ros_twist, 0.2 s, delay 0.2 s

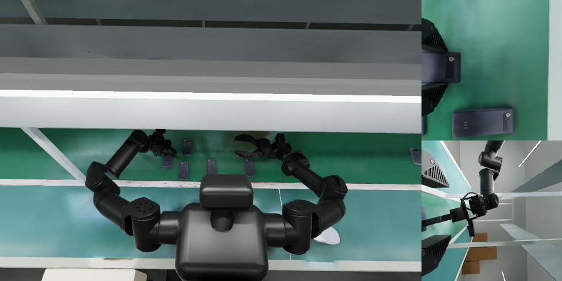R 455 -89 232, 0 99 12, 100 0 0, 72. L 507 279 40, 22 -2 -97, -1 -100 2, 47. Camera -181 43 1219, 56 -1 -83, 1 -100 1

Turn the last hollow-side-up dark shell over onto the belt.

right_twist: {linear: {x: 0.000, y: 0.000, z: 0.000}, angular: {x: 0.00, y: 0.00, z: 0.00}}
right_gripper: {position: 0.072}
left_twist: {linear: {x: 0.001, y: -0.001, z: -0.028}, angular: {x: -0.03, y: 0.02, z: -0.01}}
left_gripper: {position: 0.072}
